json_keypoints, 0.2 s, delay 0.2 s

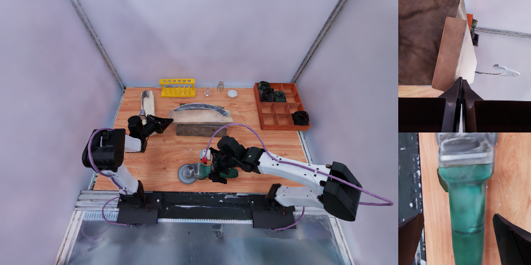R 125 -37 95, -1 68 -74, 100 -2 -4, 87. L 390 189 125, 79 -57 -21, 17 -12 98, 0. Camera -116 13 857, 51 2 -86, 2 -100 -2
{"right": {"points": [126.9, -118.7, 183.2, 71.6, -36.2, 97.1, 178.6, -38.5, 92.8]}, "left": {"points": [295.2, 257.8, 149.6, 392.0, 187.7, 134.8, 388.7, 190.1, 115.2]}}

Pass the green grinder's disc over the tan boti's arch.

{"right": {"points": [132.9, -113.5, 143.6, 80.2, -27.9, 58.8, 187.6, -29.6, 58.4]}, "left": {"points": [289.3, 257.2, 132.6, 384.4, 188.3, 106.0, 378.9, 191.0, 86.9]}}
